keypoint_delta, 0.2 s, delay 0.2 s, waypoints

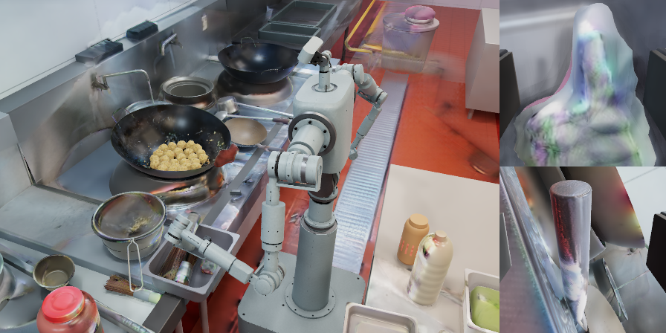R 250 1265 2012, -97 -9 -22, -1 -91 42, 71. L -146 1271 1240, 38 77 51, 83 -4 -56, 64. Camera 1381, 0 56 83, 100 0 0

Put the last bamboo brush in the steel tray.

R500499501499498502498506499 L483452445482502522478503495
